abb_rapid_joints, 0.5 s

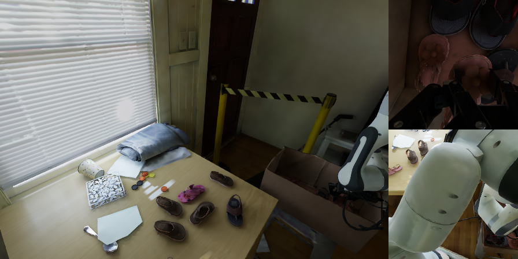R joints -26 50 -8 -138 3 192 24, 333 -270 -21, -1 -12 -99, 85 53 -7, 38. Camera 176 702 754, 73 -45 -52, -51 -86 3
MoveAbsJ [-26.5,50.0,-7.6,-138.2,3.1,192.2,24.5], vmax, fine, tool0;
g_MoveTo 37.6;

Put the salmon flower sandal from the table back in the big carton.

MoveAbsJ [-28.4,58.5,-6.9,-131.1,1.9,193.3,24.5], vmax, fine, tool0;
g_MoveTo 0.1;
